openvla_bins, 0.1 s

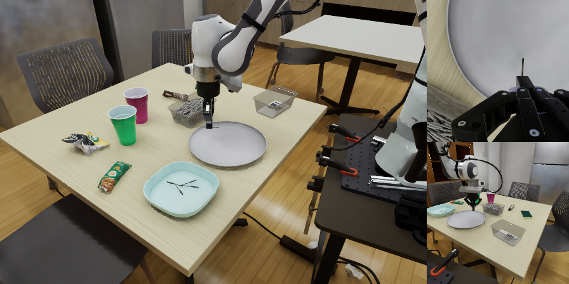R -13 -59 991, 2 82 57, -6 57 -82, 3. Camera 583, -1 -82 -58

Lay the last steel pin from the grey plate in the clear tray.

137 122 133 128 133 131 0
